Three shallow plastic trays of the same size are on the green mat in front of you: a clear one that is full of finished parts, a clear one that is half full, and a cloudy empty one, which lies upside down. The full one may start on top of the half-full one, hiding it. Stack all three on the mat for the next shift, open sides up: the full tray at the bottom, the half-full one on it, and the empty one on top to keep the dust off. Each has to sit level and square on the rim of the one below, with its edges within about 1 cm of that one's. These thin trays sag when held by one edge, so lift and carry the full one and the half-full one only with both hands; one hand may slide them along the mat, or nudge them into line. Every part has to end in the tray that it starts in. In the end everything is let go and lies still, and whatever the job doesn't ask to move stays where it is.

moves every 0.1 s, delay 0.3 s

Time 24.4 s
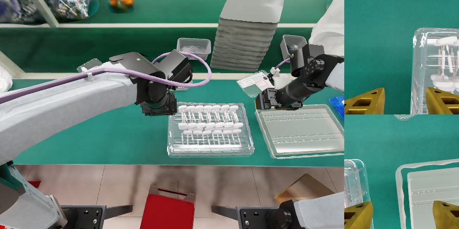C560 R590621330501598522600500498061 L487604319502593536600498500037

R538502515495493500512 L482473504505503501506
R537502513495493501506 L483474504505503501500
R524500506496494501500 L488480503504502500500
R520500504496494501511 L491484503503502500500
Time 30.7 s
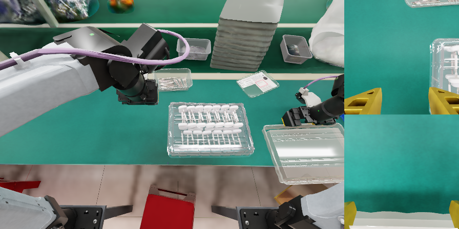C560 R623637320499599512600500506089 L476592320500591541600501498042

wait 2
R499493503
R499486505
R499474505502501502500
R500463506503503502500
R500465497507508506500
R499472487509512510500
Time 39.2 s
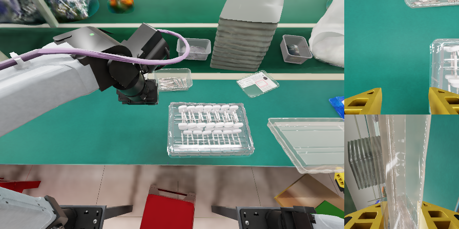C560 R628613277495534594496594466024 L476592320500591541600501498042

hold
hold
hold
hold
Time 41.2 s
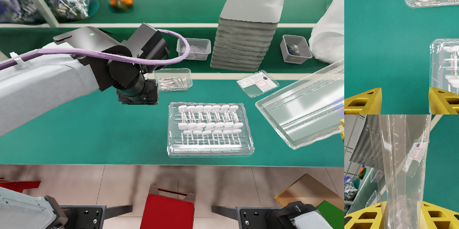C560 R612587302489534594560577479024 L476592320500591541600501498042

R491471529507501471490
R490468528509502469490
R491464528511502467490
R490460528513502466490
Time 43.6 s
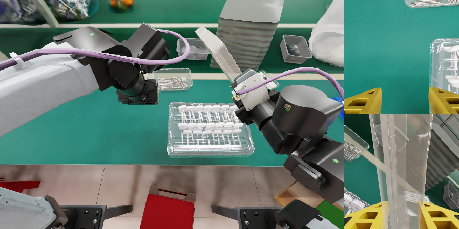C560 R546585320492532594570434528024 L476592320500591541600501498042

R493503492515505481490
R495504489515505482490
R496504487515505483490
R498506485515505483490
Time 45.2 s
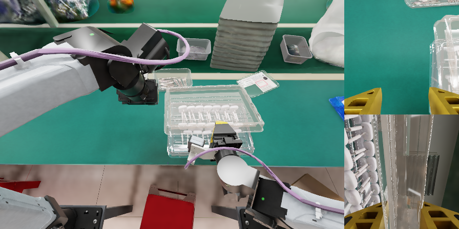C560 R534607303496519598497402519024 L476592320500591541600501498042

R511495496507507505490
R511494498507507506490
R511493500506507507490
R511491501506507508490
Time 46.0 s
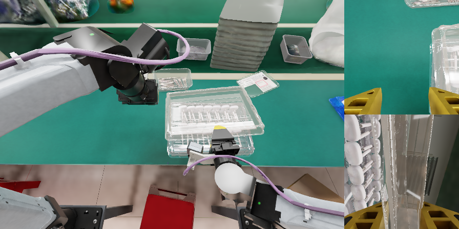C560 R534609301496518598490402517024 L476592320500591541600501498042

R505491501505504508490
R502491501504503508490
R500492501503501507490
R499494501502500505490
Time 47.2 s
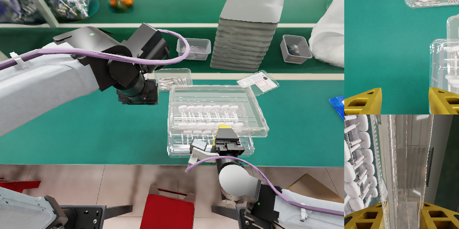C560 R537607301501512599499401512024 L476592320500591541600501498042

L542503505504502494500
L542500506504502493500
L543501506504501493500
L541501508504500493500
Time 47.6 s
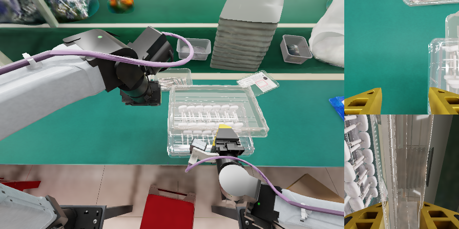C560 R537607301501512599499401512024 L481595321501592540600500497042

L535501506504500494500
L526508503502500497500
L517512501500499499500
L512510503
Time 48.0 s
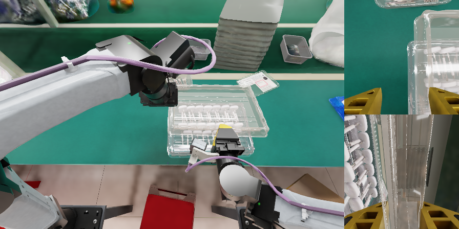C560 R537607301501512599500401512024 L493597322506590542600496494042

L509511502500499501500
L507509501500500501500
L507509500
L506509500500500502500
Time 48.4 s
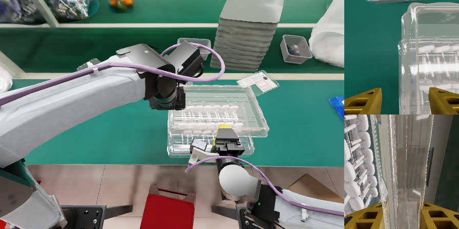C560 R537607301501513599499401513024 L495601322505591540600497495042

L505509500
L504511499499500502500
L503510500499500502500
L503510499
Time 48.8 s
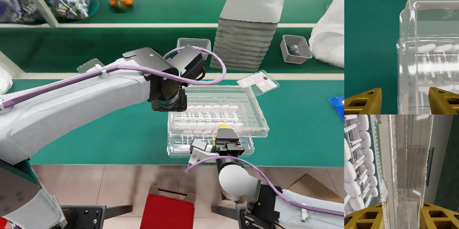C560 R537607301501513599499401513024 L496604322504592539600498495042

L503508499
L503505499
L502505499
L502505499
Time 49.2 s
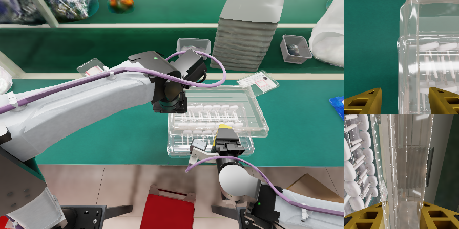C560 R537607301501513599499401513024 L496606322503592538600499495042

L502505499
L502505498
L501505499
L500504499
L499503500
L498502499
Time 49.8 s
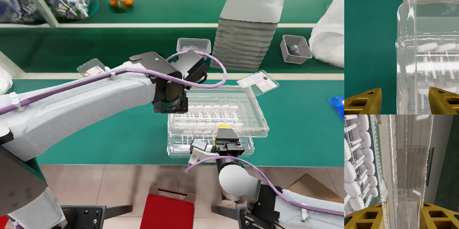C560 R537607301501513599499401513024 L497606322503592538600499495042

L499502499
L499502499
hold
hold
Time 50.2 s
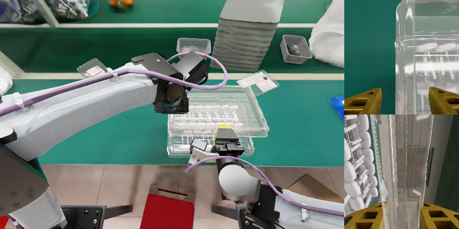C560 R537607301501513599499401513024 L497607322502592539600499495042

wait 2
L500500500500500501460
L500500500500500501460
L500500500500500501480
L498500501500500501489
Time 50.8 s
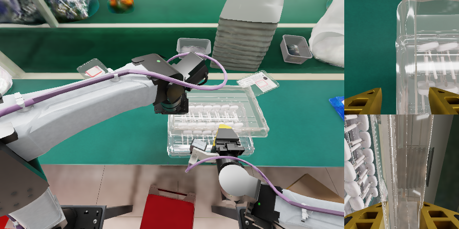C560 R537607301501513599499401513024 L497607321502592538600500495021

L498500501500500501489
L498500501500500501489
L498500501
L498500501
L498500501
L498500501
L498500501
L498500500
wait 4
R500500500500500500504
R500500500
R500500500
hold
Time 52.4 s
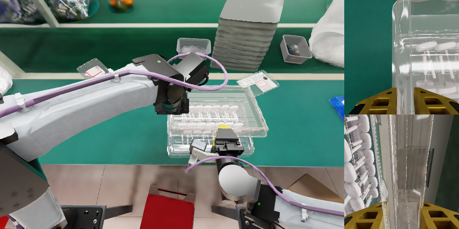C560 R536607301501513599499401513024 L498607321503592538600499495012

hold
R500499500500500500525
R500500500500500500525
R500499500500500500515
L503497499
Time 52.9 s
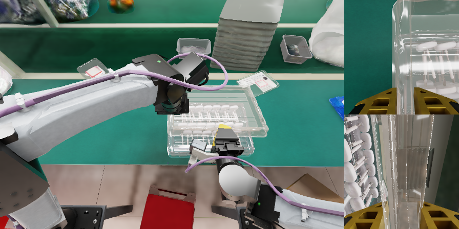C560 R536607301501513599498401513033 L497607321502592539600500495012

L503497499
L503497499
R500501495500500499508 L503497498
R500500490500500499508 L503497498
R500499477 L503497499
R502500467 L503497499
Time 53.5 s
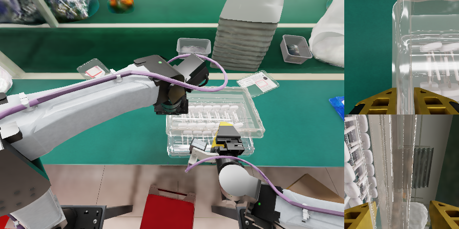C560 R536606301501512599499401512052 L497608322500592539600502495012

R504493465492501499505 L502497499
R508487469487504498500 L502497499
R514483474480505494508 L501502494503499499490
R519485472475504489506 L501507489506499499490
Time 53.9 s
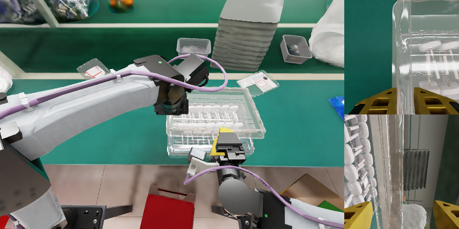C560 R532602292495512599503401512058 L497608321501592538600501495012

R522492475477503488500 L501506489506499499490
R524486474475503489506 L504502489510498497490
R524486474474502489506 L506496493514498494490
R525491476475502488500 L504499492515497495490
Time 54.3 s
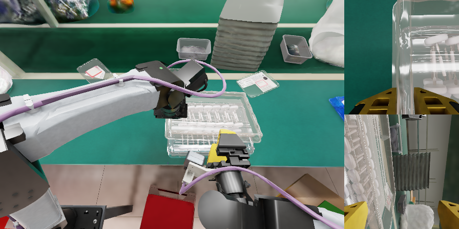C560 R530595288496522597508403522066 L495613317497593536600505494012

R525503482480503486500 L505496496513498496490
R525512486483503485500 L505498500512498496490
R520513487486502485500 L504499501510498496490
R514506488488501489500 L502500500509497497490
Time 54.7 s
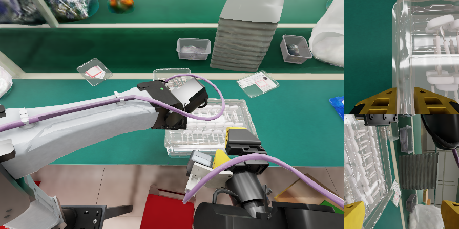C560 R531584282494540592511409540071 L496616313499590543600504495012

R511504490490501491500 L502498501508498497490
R511507493493501491500 L501499502507498498490
R510510495495501491500 L500501503506498498490
R509510496496501491500 L500501503506498499490
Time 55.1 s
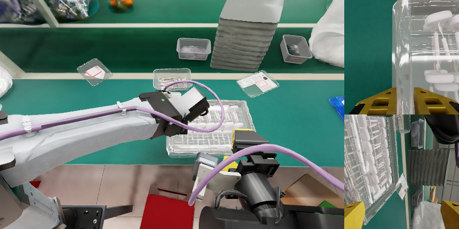C560 R533584279497549587507413549071 L497618312500588547600503495012

R508510497497501491500 L500502503505498499490
R508509497497501492500 L499502503505498499490
R507507498498501493500 L499502502504499499490
R506504499498500495500 L499501502504499499490
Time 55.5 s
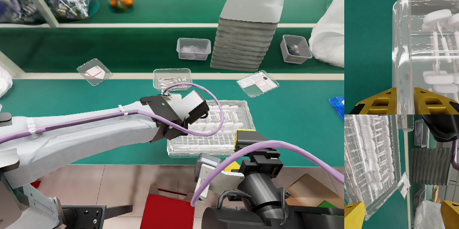C560 R534585278498551586505414551071 L497619312501588548600502496012

R504502499499500497500 L499501502504499499490
R502501500 L499501502503499500490
L499500502503499500490
L499500502503499500490
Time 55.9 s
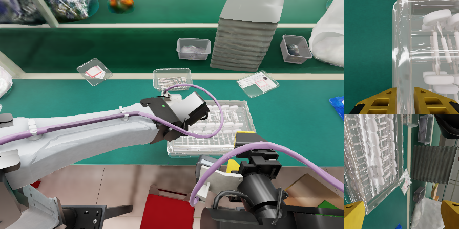C560 R536586277501553585501415553071 L497619312501587549600502496012

L499500502
L499499502
L498498502
L498498501
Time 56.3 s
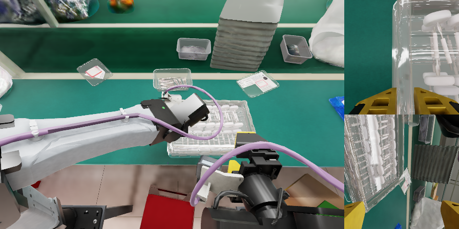C560 R536586277502553585500415553071 L497620312501586551600502496012

L499498501
L499498501
L499498501
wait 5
L499500500
L500502500
L500502500500500500523
L500502500500500500523
L500502500500500500518
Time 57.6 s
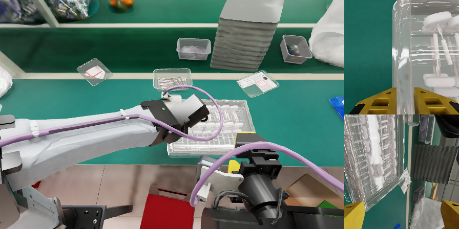C560 R536586277502553585500415553071 L497620312500586552600502496012

L501502499
L502503499
L502502499
L502496499499501498500
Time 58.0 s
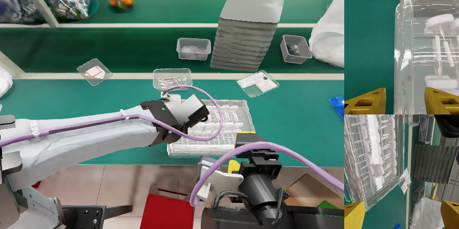C560 R536586277502553585500415553071 L497620312499585553600502497034

L502490499500501496500
L502477499502501494500
L503464498503501492500
L502459498503501492500
L498460497502501494500
L487465495500501498518
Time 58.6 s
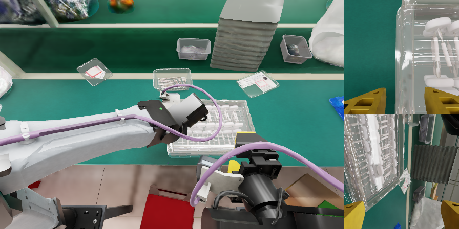C560 R536586277502553585500415553071 L497615312503583555600498497034

L478468493498501500518
L467468493497501501528
L460470491497502502519
L458477487495503503526
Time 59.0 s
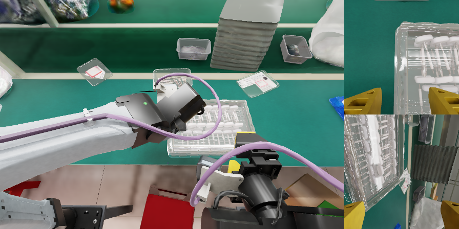C560 R536586277502553585500415553071 L494604312508580559600492498051

L458484484494505505517
L468492485493505505515
L477498487493505505507
L488504489493505505500
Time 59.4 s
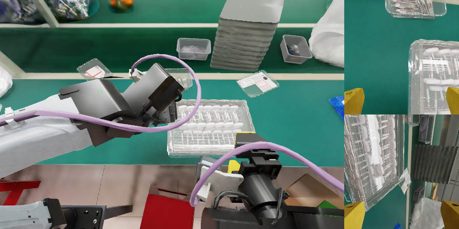C560 R536586277502553585500415553071 L482591311508578562599489501086

L494509490493505504500
L497509491493505503500
L498508492494505503500
L499506492495504502500
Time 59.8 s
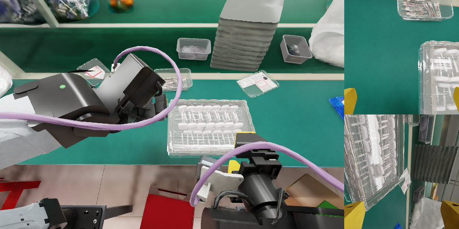C560 R536586277502553585500415553071 L477589310507579561600491500092

L499506492495504502500
L499505493496503502500
L499504495497502501500
L499502497
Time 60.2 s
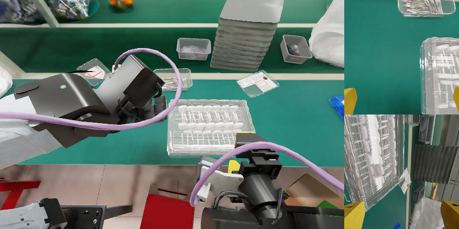C560 R536586277502553585500415553071 L477590309507580559600492498092

hold
hold
hold
hold
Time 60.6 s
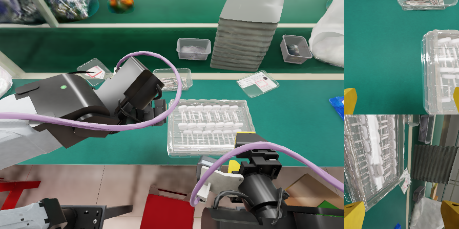C560 R536586277502553585500415553071 L476591308508582556600493496092

hold
hold
hold
hold
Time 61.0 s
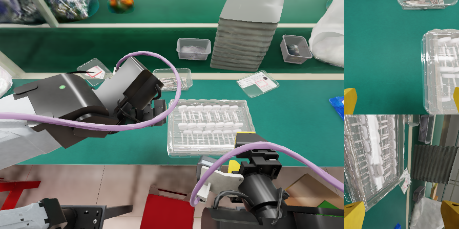C560 R536586277502553585500415553071 L476591308508582556600493496092

hold
hold
hold
hold
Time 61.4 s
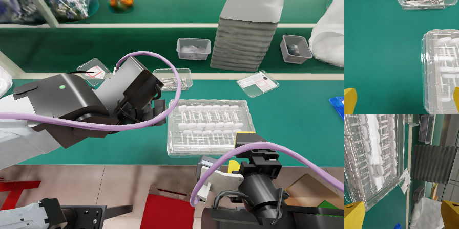C560 R536586277502553585500415553071 L476591308508582556600493496092

hold
hold
hold
hold
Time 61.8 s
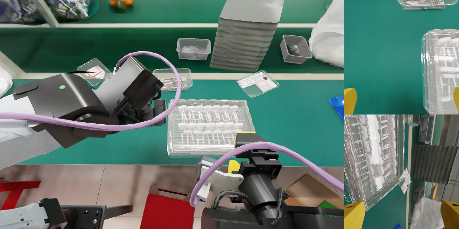C560 R536586277502553585500415553071 L476591308508582556600493496092

done
